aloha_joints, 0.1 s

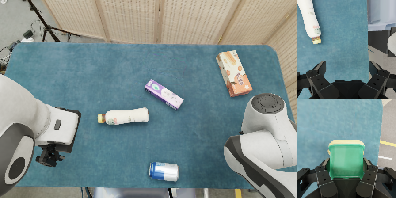R joints 8 0 -18 -148 -32 138 44, 390 -380 107, -17 -33 -93, -94 -22 25, 61. L joints 0 -40 0 -154 0 112 46, 321 247 287, -5 0 -100, -100 2 5, 85. Camera 256 4 847, 36 3 -93, 10 -100 1
[-0.008, -0.694, -0.001, -2.696, -0.006, 1.958, 0.800, 1.00, 0.134, 0.007, -0.323, -2.587, -0.552, 2.408, 0.776, 0.72]

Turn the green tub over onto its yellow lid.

[-0.008, -0.694, -0.001, -2.696, -0.006, 1.958, 0.800, 1.00, 0.086, 0.056, -0.358, -2.506, -0.251, 2.383, 0.291, 0.25]
